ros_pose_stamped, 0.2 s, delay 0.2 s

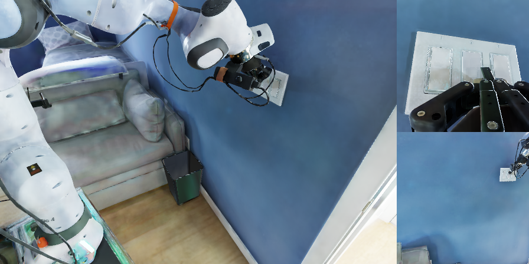R 691 -192 413, 72 -4 -69, 6 100 1, 0. Camera 36 -523 658, 59 59 -56, 70 -72 -2
pose: {position: {x: 0.6913, y: -0.1918, z: 0.4129}, orientation: {x: 0.031, y: 0.919, z: -0.009, w: 0.394}}
gripper: {position: 0.0000}

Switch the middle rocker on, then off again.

pose: {position: {x: 0.7058, y: -0.2029, z: 0.4158}, orientation: {x: 0.025, y: 0.923, z: -0.010, w: 0.383}}
gripper: {position: 0.0003}
